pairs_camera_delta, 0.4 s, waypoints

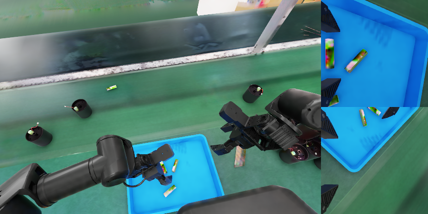R 231 129 657, -28 30 91, 58 -70 41, 87. L 22 270 734, 38 31 87, 41 79 -46, 87. Camera 784, 0 -50 -87

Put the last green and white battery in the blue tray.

R: position x=+1 y=-1 z=+1 rotation rx=+0.0 ry=+0.1 rz=+0.1 grip=+1 | L: position x=+1 y=-15 z=-22 rotation rx=+0.2 ry=+0.4 rz=-0.4 grip=+1
